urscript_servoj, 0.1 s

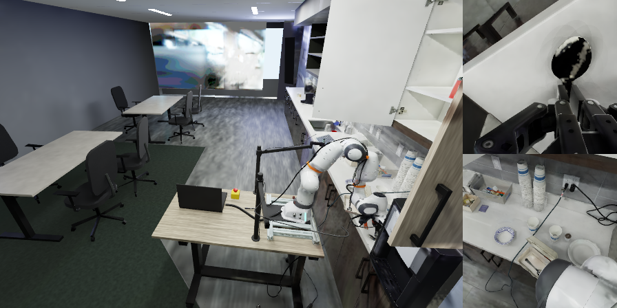R joints -4 26 -13 -145 -16 184 34, 484 -135 17, 20 -14 -97, 54 84 0, 9. Camera -340 -1300 1191, -13 88 -46, 99 15 0
servoj([-0.0618, 0.4542, -0.2189, -2.5232, -0.2710, 3.2163, 0.5902])
rq_move(228)

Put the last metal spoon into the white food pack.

servoj([-0.0253, 0.3426, -0.2500, -2.5784, -0.2783, 3.1514, 0.5912])
rq_move(255)
